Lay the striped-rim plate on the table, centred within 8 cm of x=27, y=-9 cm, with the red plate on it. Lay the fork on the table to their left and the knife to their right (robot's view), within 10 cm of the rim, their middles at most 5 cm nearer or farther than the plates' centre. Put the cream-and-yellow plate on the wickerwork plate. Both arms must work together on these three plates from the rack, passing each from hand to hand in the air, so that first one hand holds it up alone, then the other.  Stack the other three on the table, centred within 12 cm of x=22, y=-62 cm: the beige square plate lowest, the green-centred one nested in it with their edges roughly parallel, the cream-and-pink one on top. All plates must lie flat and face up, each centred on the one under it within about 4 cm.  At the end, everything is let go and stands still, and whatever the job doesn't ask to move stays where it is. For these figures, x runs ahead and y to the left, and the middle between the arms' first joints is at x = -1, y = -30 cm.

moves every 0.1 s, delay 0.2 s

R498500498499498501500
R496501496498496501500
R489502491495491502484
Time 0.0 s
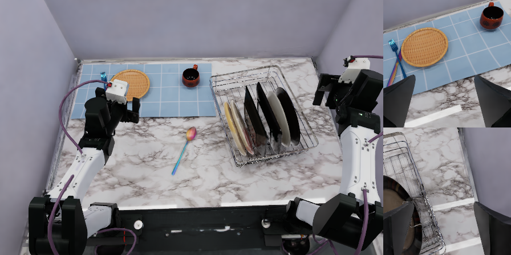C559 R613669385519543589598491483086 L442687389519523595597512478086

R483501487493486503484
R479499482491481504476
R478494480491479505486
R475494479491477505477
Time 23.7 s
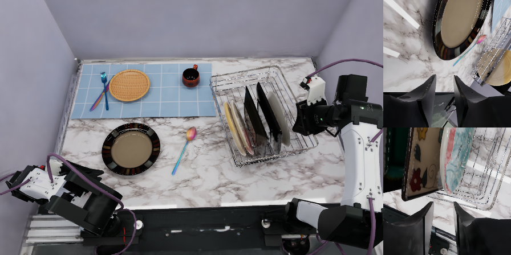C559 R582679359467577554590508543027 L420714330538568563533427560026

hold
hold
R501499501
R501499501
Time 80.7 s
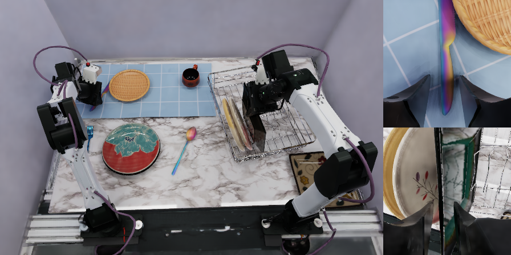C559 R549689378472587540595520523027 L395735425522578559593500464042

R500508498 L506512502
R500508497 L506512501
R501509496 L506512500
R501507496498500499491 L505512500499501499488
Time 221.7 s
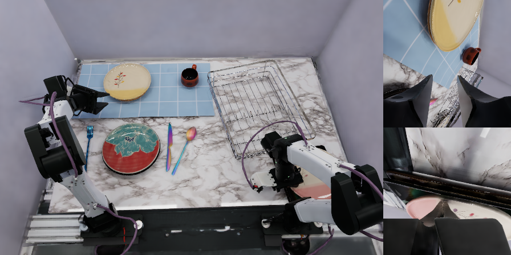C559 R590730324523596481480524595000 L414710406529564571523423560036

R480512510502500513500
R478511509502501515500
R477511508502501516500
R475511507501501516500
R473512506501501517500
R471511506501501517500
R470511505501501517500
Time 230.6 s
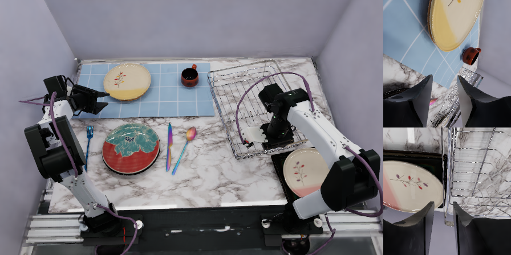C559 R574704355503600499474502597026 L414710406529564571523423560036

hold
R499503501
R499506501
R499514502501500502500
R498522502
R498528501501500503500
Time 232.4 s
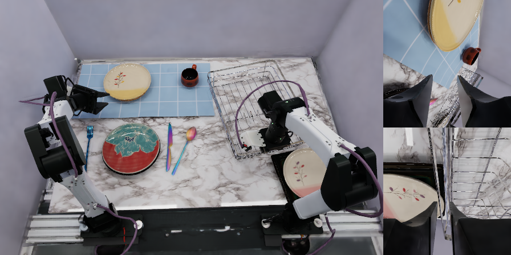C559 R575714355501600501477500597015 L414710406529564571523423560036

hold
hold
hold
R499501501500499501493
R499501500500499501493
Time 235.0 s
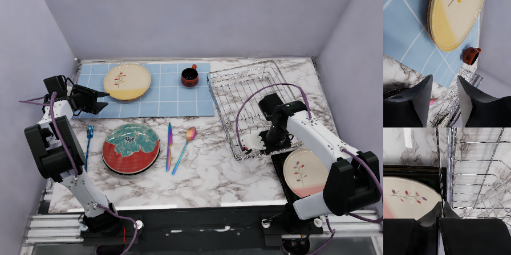C559 R574714353499600502475498597003 L414710406529564571523423560036

R499504483492502499498
R499503484493502499498
R499503487494502499498
R499503490495502499498
R499503493496502499498
R499502495497501499498
R499502496
R499502497498501499498
R499502497
R499502497
R499502496
R499502496
R499502497
R499502497
R499502497
R499502497
R499502497
R500502497
R500501496
R501501496
R502501495497501499498
R502501493496502499498
R503501491495502498498
R503501488494502498498
R504501486493503498498
R505501484493503498498
R505501483492503498498
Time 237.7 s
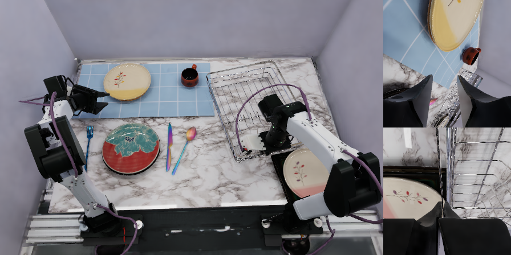C559 R574714353499600502475498597003 L414710406529564571523423560036

R505502482492504498498
R506501481492504497498
R506501479492504497498
R506502479492504497498
R506502479492504497498
R507502479492504498498
R507502480492504498498
R506501481492504498498
R506501482493504498498
R505501485494503498498
R504501488495503499498
R504501489495503499498
R503501492497503499498
R503501495498503499498
R502501496498502499498
R502501496
R502501496
R502501496
R502501496
R502501496
R502501497
R502500497
R502501497
R502500497
R502500496
R503500496
R503499495498502499498
R504499494497503499498
R504499492496503499498
R505498489496503499498
R505499487495502498498
R506499485494503498498
R506499483493503498498
R507499481493503498498
R507499479492503498498
R507499478492503498498
R508499477492503498498
R508499477492502498498
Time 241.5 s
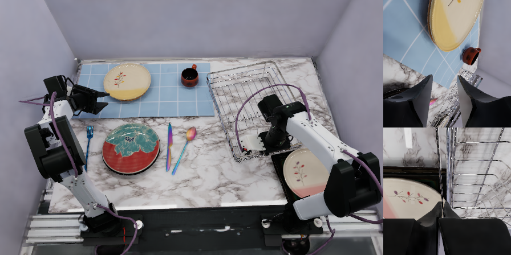C559 R574714352499600501476499597003 L414710406529564571523423560036

R507499478493502498498
R507499479493502498498
R507499480493502498498
R507499480493502498498
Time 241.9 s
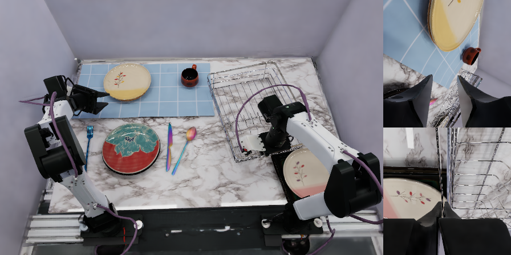C559 R574714352500600500476500597003 L414710406529564571523423560036

R506499483494502498498
R505499485495502498498
R504499488496501498498
R504499491497501499498
R504499492497501499498
R503499495498501499498
R501499497499501499498
R501499499
hold
R502499500
R502499500
R502499500
R502499499
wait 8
R501499500501500500509
hold
hold
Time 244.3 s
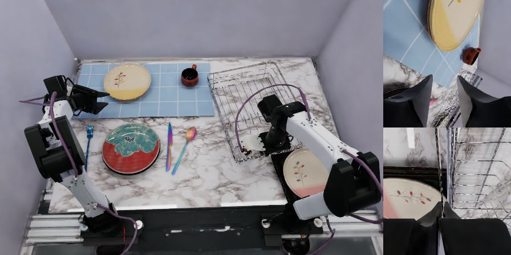C559 R574714352500600500477500597003 L414710406529564571523423560036

hold
hold
R500499499500499500514
R500499499500499500509
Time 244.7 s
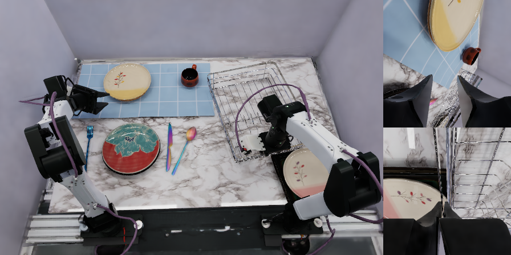C559 R574714352500600500478500597003 L414710406529564571523423560036

R500499501501498500506
R499499505503498501500
R499500504502498501500
R499500504502498500500
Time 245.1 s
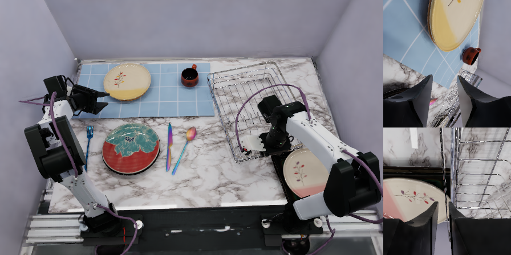C559 R574714350500600498479502598014 L414710406529564571523423560036

R499500504502498500500
R499499504502498501509
R500500504502498500509
R499500504502498500507
R499500503
R499500504
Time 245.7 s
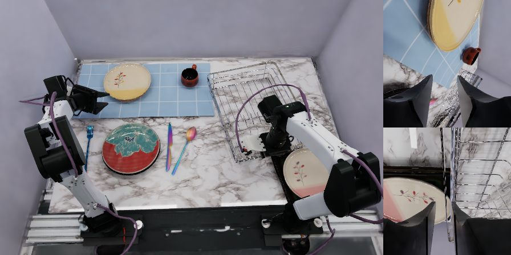C559 R574714350500600499478501598022 L414710406529564571523423560036

R500500504
R500497503
R500494502
R500485501
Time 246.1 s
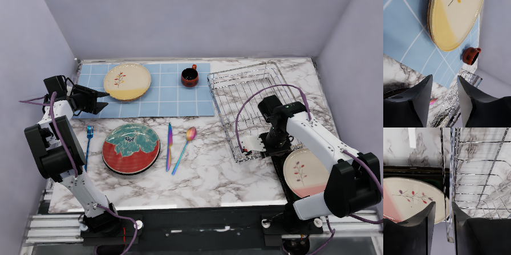C559 R574714351500600499477501597022 L414710406529564571523423560036

R500477501
R495467497502501501505
R490461492504502501505
R480465482506504501505
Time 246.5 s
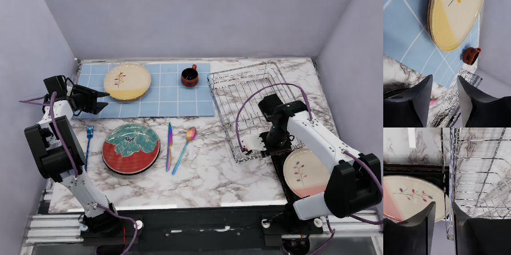C559 R574711351500600500477500597023 L414710406529564571523423560036

R473471474508506500500
R475480475507508500500
R473488476507510501500
R472494477507512501500
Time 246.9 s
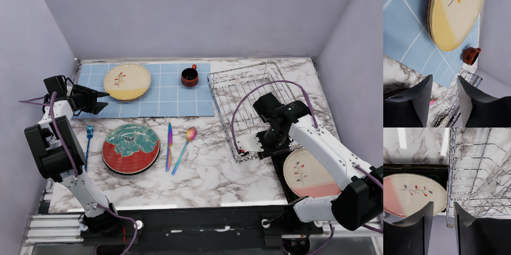C559 R566702347498600508473491596028 L414710406529564571523423560036

R471498478507512500500
R472501480507512501500
R478502485507513501500
R483502490507513502500
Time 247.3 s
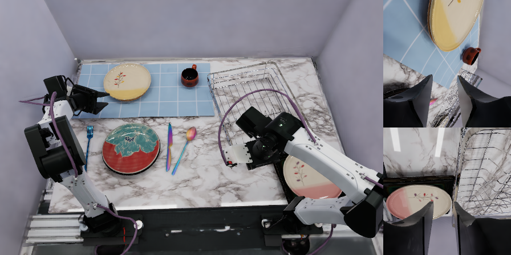C559 R556700339497599514474485595028 L414710406529564571523423560036

R485501494507512502500
R487500496506510502500
R488500498505509502500
R490501499504508502500
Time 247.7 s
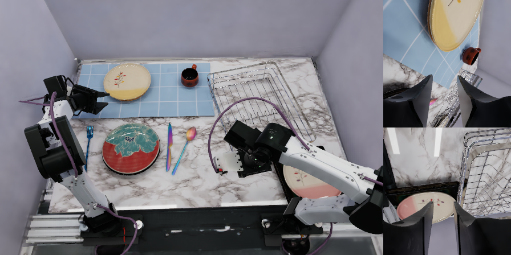C559 R551700334497598519479480596028 L414710406529564571523423560036

R490501499504507501500
R490502499504506501500
R490502499504505501500
R491503500503505500500
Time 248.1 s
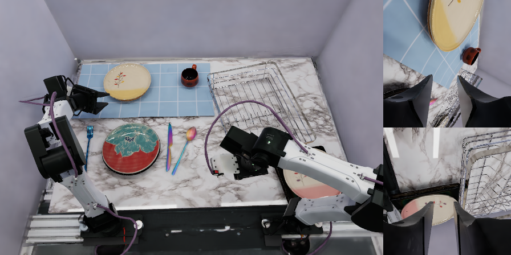C559 R548700332496597523482477596028 L414710406529564571523423560036

R494503502502505500500
R496503503502505500500
R497502504502505500500
R497502504501504500500
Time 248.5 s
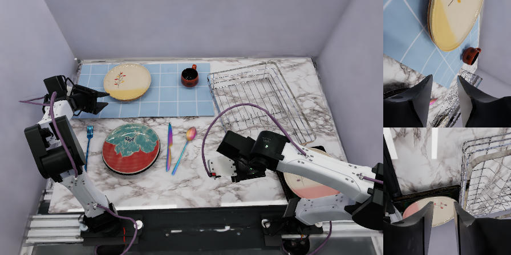C559 R547700331496597524483475595028 L414710406529564571523423560036

R498502503501504500500
R498502503501503500500
R498501502
R499500502
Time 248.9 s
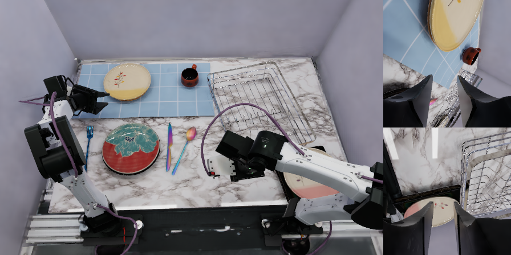C559 R546700331496597525486475596028 L414710406529564571523423560036

hold
hold
hold
hold
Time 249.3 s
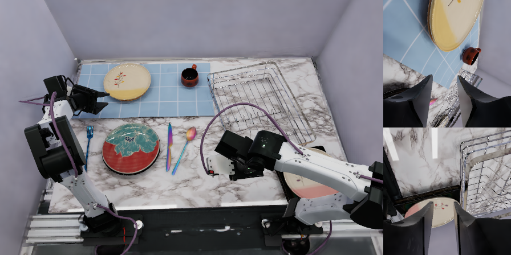C559 R546701332496597526487474596028 L414710406529564571523423560036

hold
hold
hold
hold
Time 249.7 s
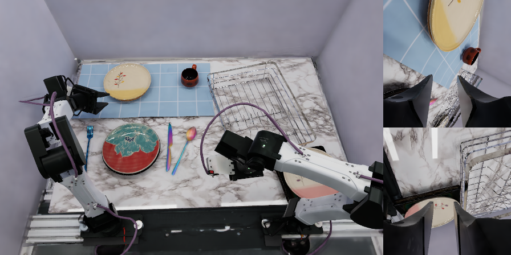C559 R546701332497597526487474596028 L414710406529564571523423560036

hold
hold
hold
hold
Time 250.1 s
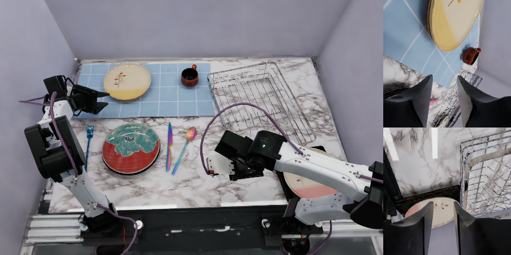C559 R546701332497597526487474596028 L414710406529564571523423560036

hold
hold
hold
hold
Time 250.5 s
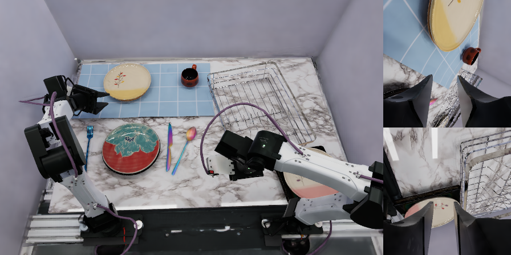C559 R546701332497597526487474596028 L414710406529564571523423560036

done
